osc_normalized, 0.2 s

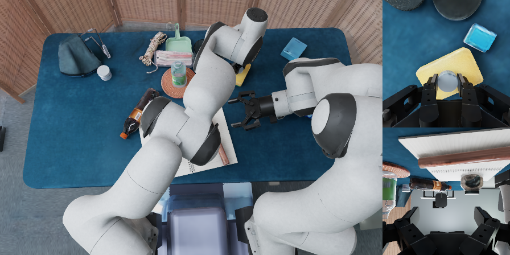R 400 -136 133, -3 94 -34, -100 -3 -1, 85. L 633 -206 58, 0 1 -100, 57 -82 -1, 30. Camera 19 35 1126, 32 -2 -95, -6 -100 0

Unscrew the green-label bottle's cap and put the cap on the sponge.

[0.000, 0.000, 0.000, 0.000, 0.000, 0.000, -0.99, -0.001, 0.001, 0.002, 0.000, 0.000, 0.000, 0.99]
